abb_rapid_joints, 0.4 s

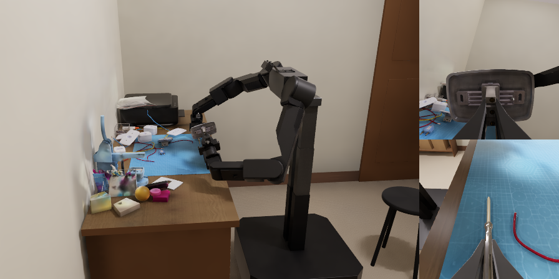R joints -56 52 88 -43 15 55 -77, 404 -392 23, -1 87 -49, 100 2 2, 9. L joints 24 -25 -34 74 51 -66 23, 406 69 202, 17 -80 57, -97 -4 24, 10. Camera 561 1784 803, -10 -93 -34, -99 10 0
T_ROB_R: MoveAbsJ [-55.9,51.6,88.4,-42.8,15.3,54.8,-77.5], vmax, fine, tool0;
T_ROB_R: g_MoveTo 8.9;
T_ROB_L: MoveAbsJ [23.7,-25.4,-34.1,73.6,51.3,-65.8,22.8], vmax, fine, tool0;
T_ROB_L: g_MoveTo 10.0;

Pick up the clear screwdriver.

T_ROB_R: MoveAbsJ [-55.5,50.4,88.9,-42.2,15.7,54.6,-77.8], vmax, fine, tool0;
T_ROB_R: g_MoveTo 0.0;
T_ROB_L: g_MoveTo 0.0;
